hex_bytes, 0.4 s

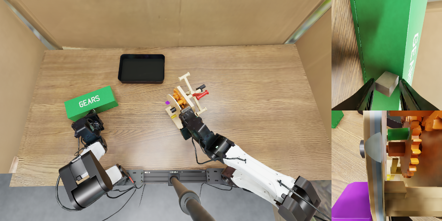R 69 758 217, -41 65 64, 84 0 54, 4. L -381 824 269, -33 50 80, -19 -86 47, 32. Camera 893, -1 94 33, 100 1 0

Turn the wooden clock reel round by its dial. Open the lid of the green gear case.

8298357F783F8187D3FFF7FB8448018398047FEA4E
